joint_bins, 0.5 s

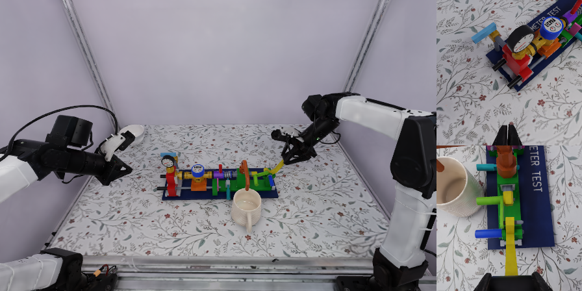R joints 14 109 94 -67 -33 -73, 353 -213 161, -1 56 -83, 100 0 -2, 34. L joints -11 58 52 -46 18 22, 255 292 206, 52 -43 -74, -64 -77 0, 0. Camera -173 6 660, 77 2 -64, 1 -100 -2

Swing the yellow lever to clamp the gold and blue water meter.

129 127 120 138 117 132 86 128 128 128 128 128 128 0
